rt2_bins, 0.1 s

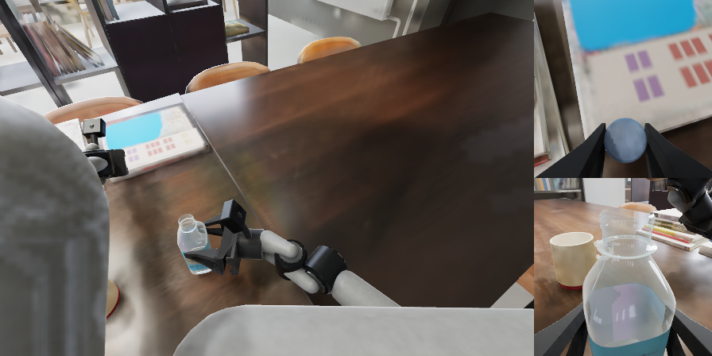R 331 206 95, 6 100 -5, 100 -6 0, 56. L 586 477 62, 74 18 -65, 23 -97 0, 30. Base. Camera 64 60 552, 69 1 -72, 1 -100 0

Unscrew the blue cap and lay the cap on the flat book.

0 128 128 128 128 128 128 212 128 127 128 128 128 128 201 128 128 128
